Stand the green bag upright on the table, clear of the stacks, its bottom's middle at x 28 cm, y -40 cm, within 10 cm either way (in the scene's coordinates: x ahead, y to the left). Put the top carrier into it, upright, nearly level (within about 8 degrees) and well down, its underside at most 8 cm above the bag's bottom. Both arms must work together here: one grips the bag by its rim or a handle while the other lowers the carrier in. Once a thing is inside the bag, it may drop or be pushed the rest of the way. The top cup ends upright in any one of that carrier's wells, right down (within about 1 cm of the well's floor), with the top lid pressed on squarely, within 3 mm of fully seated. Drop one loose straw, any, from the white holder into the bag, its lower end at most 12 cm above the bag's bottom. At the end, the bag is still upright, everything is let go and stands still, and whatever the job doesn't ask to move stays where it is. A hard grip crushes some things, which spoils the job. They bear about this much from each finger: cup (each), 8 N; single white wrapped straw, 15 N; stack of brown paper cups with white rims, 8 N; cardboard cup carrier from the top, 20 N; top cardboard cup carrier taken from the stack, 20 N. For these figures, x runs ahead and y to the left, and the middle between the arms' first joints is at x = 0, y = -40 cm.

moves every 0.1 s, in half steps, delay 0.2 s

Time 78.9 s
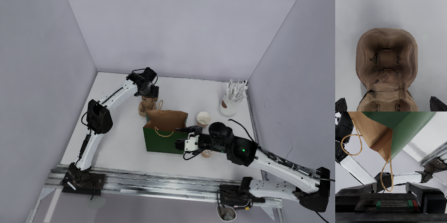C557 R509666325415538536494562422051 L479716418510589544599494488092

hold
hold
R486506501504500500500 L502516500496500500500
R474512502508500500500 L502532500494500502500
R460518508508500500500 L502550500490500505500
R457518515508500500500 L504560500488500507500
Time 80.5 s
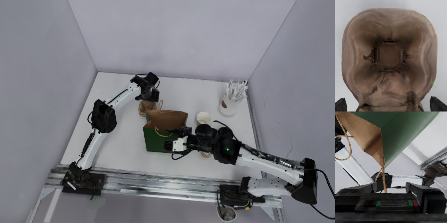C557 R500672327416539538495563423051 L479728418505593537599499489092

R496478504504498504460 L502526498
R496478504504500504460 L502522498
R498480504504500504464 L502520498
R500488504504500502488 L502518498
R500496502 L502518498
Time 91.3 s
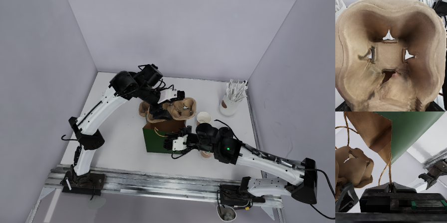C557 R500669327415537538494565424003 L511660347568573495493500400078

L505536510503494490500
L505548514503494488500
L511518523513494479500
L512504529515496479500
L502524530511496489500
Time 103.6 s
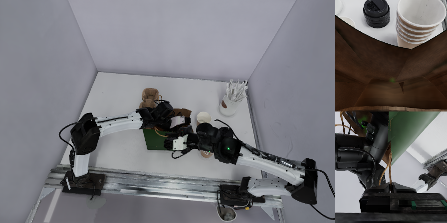C557 R500669328415536539494565425003 L525710348573568497498499400026

L501504490500500500525
L501504490500500500517
L502506492
L498506494
L496508494
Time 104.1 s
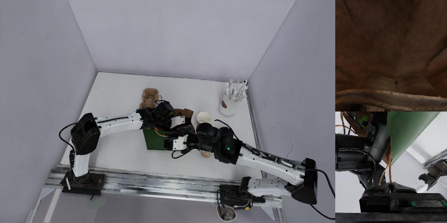C557 R500669328415536539494565425003 L526710348574568498498499400050

L496508494
L496508494
L496508494
L496508494
L496506494
L496502496
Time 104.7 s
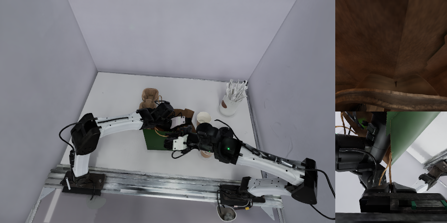C557 R500669328415536539494565425003 L526710348574567498498499400050

hold
hold
hold
hold
hold
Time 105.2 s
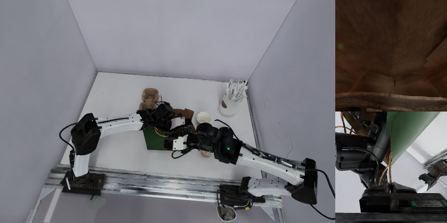C557 R500669328415536539494565425003 L526711347573568498498499400050

hold
hold
hold
hold
hold
L498498500500500500505
L498498500500500500505
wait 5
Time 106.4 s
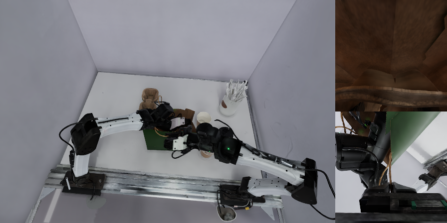C557 R500669328415536539494565425003 L525711347573568497498498400054

hold
hold
hold
L502498500500500498505
L500498500500500498505
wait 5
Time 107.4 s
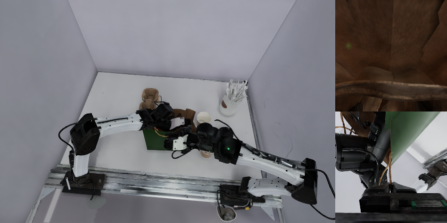C557 R500669328415536538494565424003 L525711347573568498498498400058

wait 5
L502498500500500500506
L502498500500500500506
L502498500500500500505
L504498498
L504498498
L504498498
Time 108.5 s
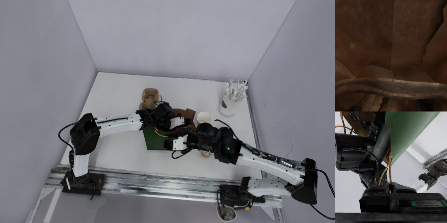C557 R500669328415536538494565424003 L525711347573568498499498400061

L504498498
L504498498
L504498500
hold
L504498500
L504498498
L504498500
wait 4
L504498500
L504500500
L504500500
L498506500502500506500
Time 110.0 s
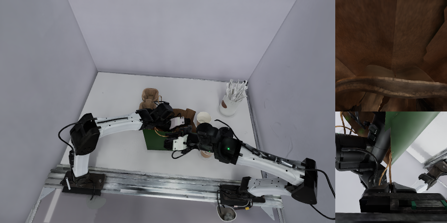C557 R500669328415536538494565424003 L525711347573568498499498400061

L492512502501500514500
L486518503501500520500
L482526505502500526500
L476536505502500530500
L470544508502500534500
L464552508502500536500
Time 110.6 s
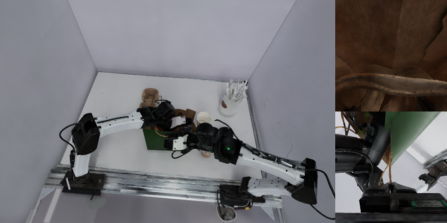C557 R500669328415536539494565425003 L525710348569572498499498400062

L460558508502500538500
L462556508502500532500
L458560507500500532500
L456562505500498534500
L456560507500498534500
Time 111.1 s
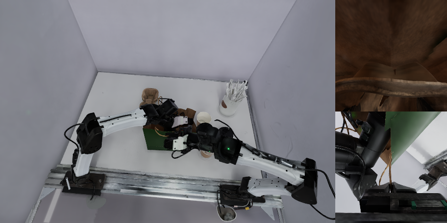C557 R500669328415536539493565425003 L524711348561580498498499400063

L454560507500498534500
L452562505498498536500
L450564505498496534500
L454558503498496530500
L454554503498496526500
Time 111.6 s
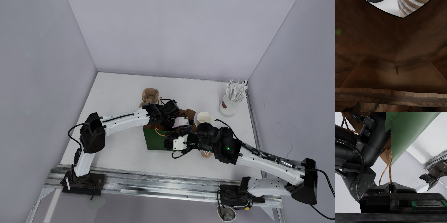C557 R500669328415536539494565425003 L522714349554584499497500400063

L456554503496498526500
L456552503495498524500
L458550505495498524500
L458548505497496522500
L462546504497496520500
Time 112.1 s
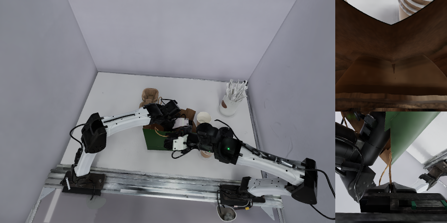C557 R500669328415536539494565425003 L522715349551586499497500400063

L464544502495496520500
L466542498495498518500
L470540496495498516500
L472538498495498516500
L472538498495496516500
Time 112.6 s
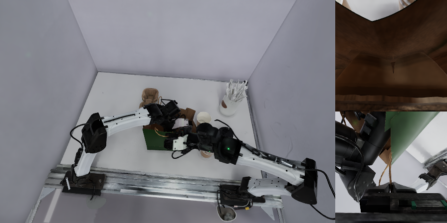C557 R500669328415536538494565424003 L521715349550586499496501400063

L474536498495496516500
L474536498495496514500
L474534498495496514500
L474536498495496514500
L474534498495496514500
L474534498495496514500
L474534498495496514500
L474534498495496514500
L474534498495496514500
L474534498495496514500
L476534497495496514500
L476534497495496514500
L476534497495496514500
L500500500500500500500
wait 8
L500502500500500500489
L500502500500500500489
L504496500500500498493
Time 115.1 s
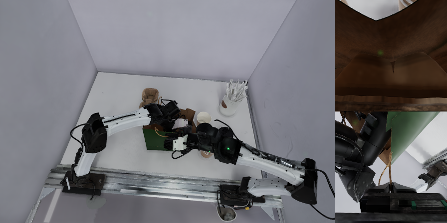C557 R500670328415537538494565424003 L520716348549587499496501400062

L508492498
L508490498
L508490498
L514486497497500490500
L520480497497500484500
L524476495497498480500
L528470494496498474500
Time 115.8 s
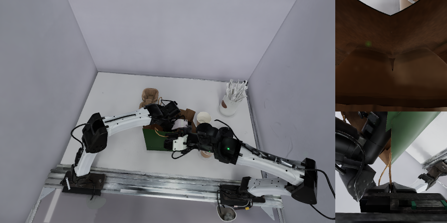C557 R500670328415537538494565424003 L520717349548588499496501400053

L532464492494498472500
L534460492494498470500
L530460492494498474500
L526458494497498478500
L522458495497498482511
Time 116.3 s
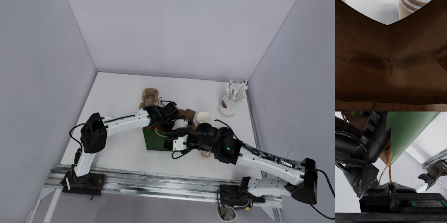C557 R500670328415537538494565424003 L522717348553585498497500400053

L522458495497500482511
L520460495497500484509
L520460495497500484507
L520460493497500484507
L520462495497500484507
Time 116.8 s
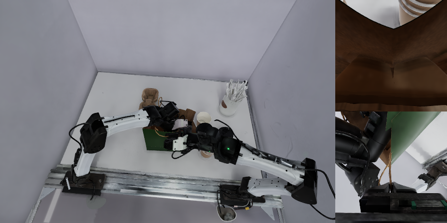C557 R500670328415537538494565424003 L522717348555584498498500400057

L518462497501500486507
L516464503503500486507
L514464507507502488507
L513466511507502490507
L513474509507502492507
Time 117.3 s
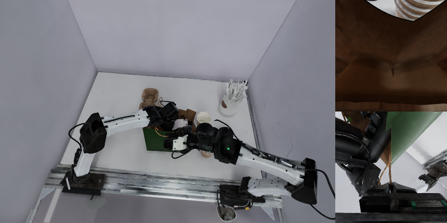C557 R500670328416537539494565425003 L523716347557582495499495400057

L508484507508502494507
L506490506506502496506
L506490508506500498506
L506492508506500498506
L504492506506500498506
L504492508506500498506
L504492508504500498506
L504492506504500498506
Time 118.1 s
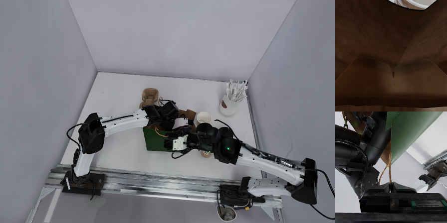C557 R500670328416537539494565425003 L524714347559580496498496400058

L504492504502500498506
L504492504502500498506
L504492504502500498506
L504492502502500498506
L504494502500500498506
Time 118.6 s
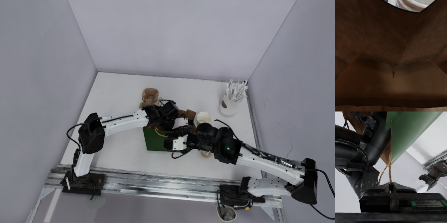C557 R500669328416537539494566425003 L524714348559580497498498400058

L504494502500500498506
L502496500500500498506
L502498498500500498506
L502500498498500498506
L502500500498500498506
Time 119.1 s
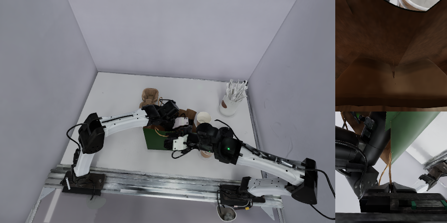C557 R500669328415537539494566425003 L524713348560580498498499400058

hold
hold
L502500496
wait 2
L494498498498500508500
L486494499499500516500
L478496499499500524500
L468508502500500530500
L456538499498500540496
R500504504 L442568498497500550500
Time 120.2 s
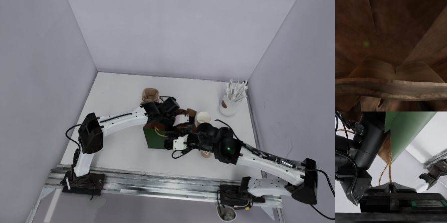C557 R500669328415536538494565425003 L525706349560580499499500400062

R502504506 L428594494494500560500
R503504510502506498498 L415614491490498569500
R505504510502506498498 L409616487490498569500
R505504510502506498498 L407610488490498567500
R504502508502506498498 L413602485490500559500
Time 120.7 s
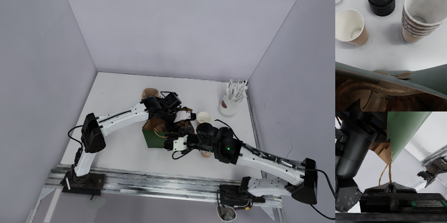C557 R499669327414536536495565424003 L524702351555583502499503400059

R504502508 L413604485490500559500
R504502506 L413608485490498559500
R502502504 L411610483488498561500
R502504502 L413610483488498561500
L411612483488498561500
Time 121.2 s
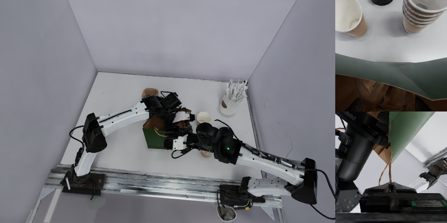C557 R500669328415536538493565424003 L521703351550587502498504400059

L409614484488498563500
L409614484488498561500
L411612481486498561500
R500502496 L407616482486500563500
R500502496 L409616482486500563500
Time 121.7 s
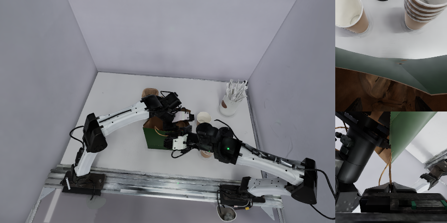C557 R500669328415536539492565424003 L520703351547588503499505400059

R500502496 L411616481486500561500
R500502496 L413616479486500559500
L413616479486500559500
L414616477486500559500
L412616477486500559500
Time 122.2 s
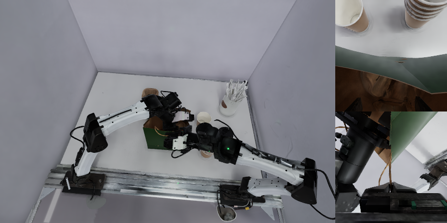C557 R500669328415536539493565424003 L519703352546589504498505400059

L414614477486500559500
L412608477483498557500
R500498496 L412608477483496557500
R500498496 L412606477483496557500
L412608475483496557500
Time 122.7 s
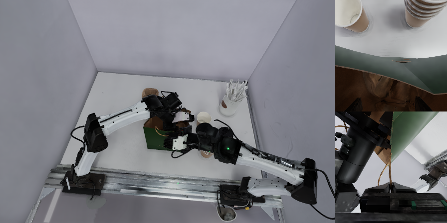C557 R500670328416537539493565424003 L519704352546589504497506400059

R498498496 L412606475483496557500
R498498496 L412608477483496557500
R498498496 L412606477483496557500
R498498498 L412606475483496557500
R498498498 L414606475483496557500
R498498498 L412608475483496557500
R498498498 L412606477483496557500
R498496498 L412606477483496557500
R498496498 L412606477483496557500
L500500500500500500500
hold
L496504498
R502498504 L490510495496500506500
R505498510 L486512493496500508500
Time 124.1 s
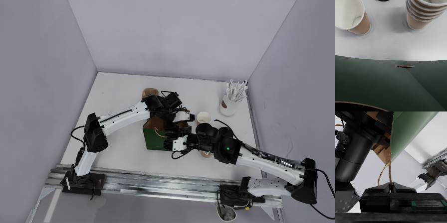C557 R499670327415537537495565424003 L520703353548588505497508400059

R505498510500506500498 L484512493496500508500
R505498510500506500498 L484512493494500508500
R505498510 L484512493494498508500
R505498510 L483512491494500508500
R505498510 L486512493496498508500
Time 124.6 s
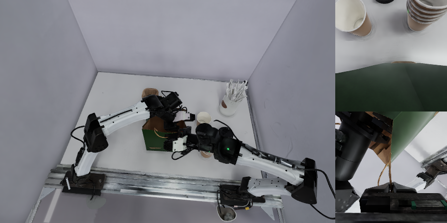C557 R499670326414537536496565424003 L521703353548588506497508400059

R504498508 L490510495496500506500
R502498508 L492508496
R502498506 L494506496
R502498506 L494506496
R502498506 L494490496492498502500
R502498506 L492472496488498501500
L492454496484496497500
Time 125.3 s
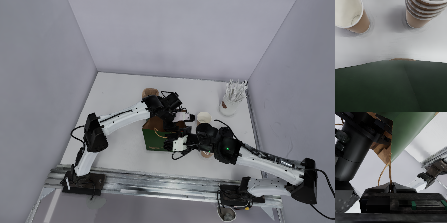C557 R499670327415537537495565424003 L520703352546589504496507400059

L496438500483496491500
R498498496 L488420503487496489500
R498498496 L480412501489496487500
R498498496 L474408498493496486500
L470408496493498488500
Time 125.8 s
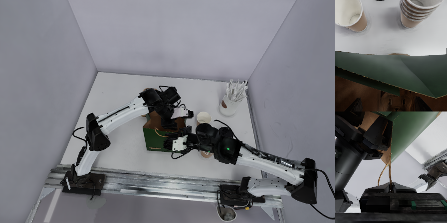C557 R500670328415537539494565425003 L517695351546589499497501400059

L472410496497498486500
L478412497499498484500
L486450497497500490500
L494460496497500490500
L504464498501500488500
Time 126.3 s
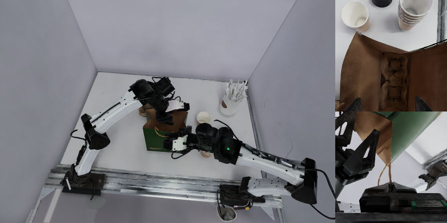C557 R500670328416537539494565424003 L511683351548588497499498400059

L506474502501502490500
L508476504501500490500
L508476504501500490500
L510478503501500490500
L508486504502500492500
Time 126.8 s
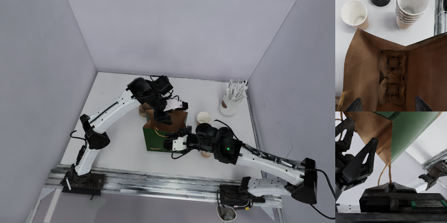C557 R500670328416537539494565424003 L510681351548587497499497400059

L506490504502500494500
L506492504
L504492504
L502494502
L502496502
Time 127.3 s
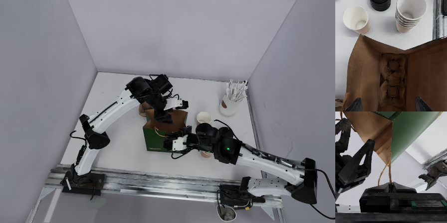C557 R500670328416537539494565424003 L511679351551586496498497400059

L500496502
hold
hold
hold
hold
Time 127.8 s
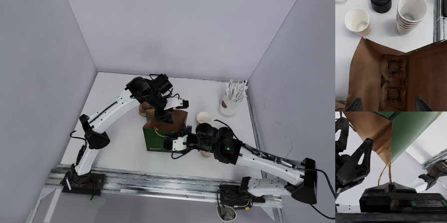C557 R500669327415537538494565424003 L512679351552586497498498400059

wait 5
R500500500500500500538 L494478498500504496500
R500500500500500500538 L488458497500508492500
R500500502500500500529 L476422493499508476500
L469414492496508468500
L447432493494498466508
L438412500501488456508
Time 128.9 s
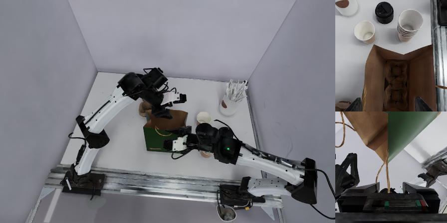C557 R499669327415537537495565424040 L509669352559581498498500400059

R523490491500502500506 L418402507507478449515
R545482481500502500506 L411392519513472443510
R581458489500502500512 L410402530511468445515
R612442501500502500509 L412418533507468449510
R613462519490508497506 L430434532503474458515
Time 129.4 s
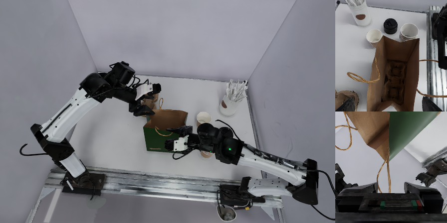C557 R502667326414536538494565425047 L489653351576565508510501401077

R596484526480512495500 L444448529502478464509
R569518518464516496500 L466464526498486472506
R557540515450522497500 L479480521497490478500
R555544511444530501508 L497494518495496486500
R559536512442536506508 L509504515494500492500
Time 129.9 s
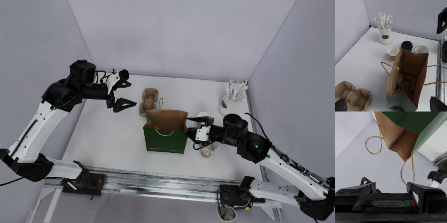C557 R520656333417534544483561422054 L471639355586543527529503404092

R563528514442540510505 L515508515494502496500
R567528518442542510500 L515512515494500498500
R565530520440542510500 L513514517494500500500
R563534518440542510500 L513514517494500500500
R561536514441542512509 L513516515
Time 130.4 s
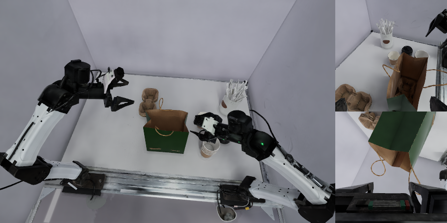C557 R530661338425544550462533414061 L470637355588539528530501405092

R557540511438540510509 L511514513
R555542511438540510505 L504508506
R553542511438540510500
R553546509438540510500
R552546505438540510500
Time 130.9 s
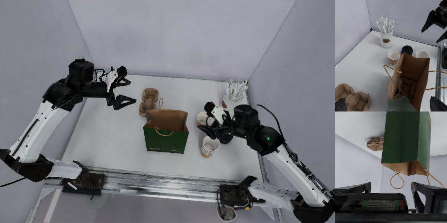C557 R541664345435554553439503421070 L472639357587540527530499405092

R571560516452540503500
R592572524466542494500
R614596537475548485500
R625622541479550479500
R633634546482554475509
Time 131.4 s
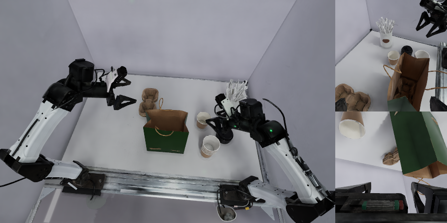C557 R554670353447564555420483443070 L472639357588540527530499405092

R636626554488556473509
R630614558494558472520
R624612561496558470515
R599624550484544473509
R581632539475532478500
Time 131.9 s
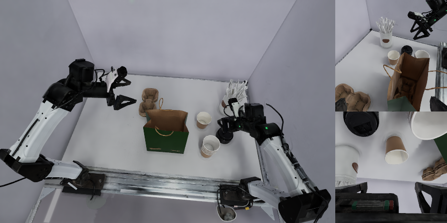C557 R579693362475576560404489474088 L472639357588540527530499405092

R553632523467518484500
R534630504463510486500
R519604489467506490500
R515582483473504492500
R513552481483504491500
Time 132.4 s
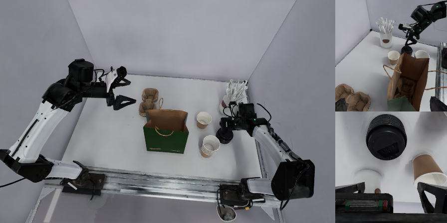C557 R589716370492587549401496490092 L471639357588540527530499405092

R513534481490502493500
R513524479492502493500
R513522479492502494500
R513522477492502494500
R513522477492502494500
